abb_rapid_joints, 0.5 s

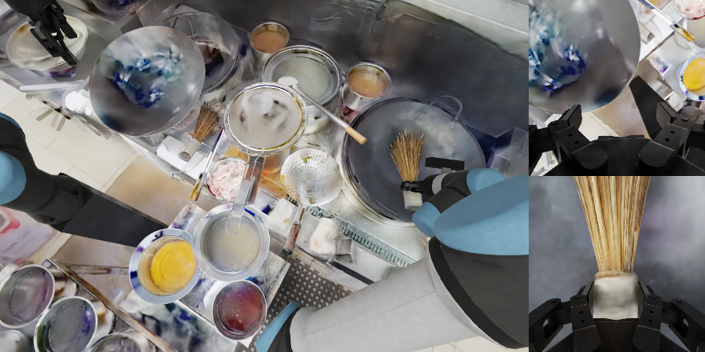R joints -202 -53 113 -162 -78 -43, 624 -495 144, 27 12 -96, 38 -92 -1, 48. L joints -205 -116 115 -90 -90 17, 337 443 499, 1 0 -100, -66 -75 -1, 85. Camera 140 -200 929, 32 19 -93, 51 -86 0
T_ROB_R: MoveAbsJ [-201.7,-53.3,113.5,-162.2,-77.9,-42.6], vmax, fine, tool0;
T_ROB_R: g_MoveTo 47.9;
T_ROB_L: MoveAbsJ [-204.5,-115.7,115.1,-89.7,-89.9,16.6], vmax, fine, tool0;
T_ROB_L: g_MoveTo 85.0;

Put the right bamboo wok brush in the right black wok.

T_ROB_R: MoveAbsJ [-201.7,-52.7,113.4,-162.7,-77.9,-42.6], vmax, fine, tool0;
T_ROB_R: g_MoveTo 7.9;
